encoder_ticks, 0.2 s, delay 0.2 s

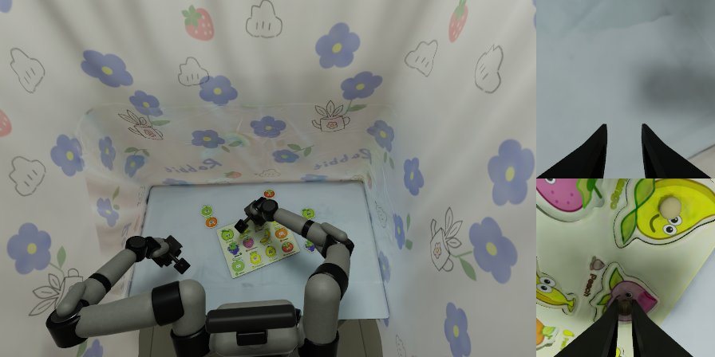R joints -42 19 -61 -84 -41 12 -77, 468 -4 24, 0 0 -100, 77 64 0, 10. L joints -41 94 -61 -122 -29 -19 -54, 302 325 108, 0 -2 -100, -73 69 -1, 27. Camera -98 -44 1299, 52 -1 -85, -6 -100 -2
1568,2266,1349,1095,1585,2186,1169,10,1576,3123,1358,657,1716,1829,1434,27

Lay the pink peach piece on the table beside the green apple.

1535,2341,1354,1015,1626,2189,1146,0,1576,3123,1358,657,1716,1829,1434,27
